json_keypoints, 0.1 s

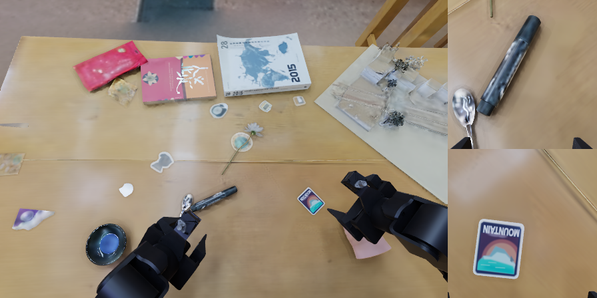R 363 -175 126, 41 23 -88, 71 -68 15, 72. L 310 152 133, 49 -41 -77, -64 -77 0, 53. Camera 303 104 617, 35 -4 -94, -4 -100 3
{"right": {"points": [313.6, -202.9, 232.0, 329.9, -143.6, 119.1, 395.8, -206.9, 133.2]}, "left": {"points": [251.5, 201.9, 225.4, 286.5, 124.5, 133.1, 333.6, 180.5, 133.0]}}

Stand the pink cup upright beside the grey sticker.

{"right": {"points": [304.5, -215.8, 235.6, 300.3, -160.3, 113.5, 401.6, -217.6, 142.9]}, "left": {"points": [251.5, 201.9, 225.4, 286.2, 124.1, 133.1, 333.9, 180.8, 133.0]}}
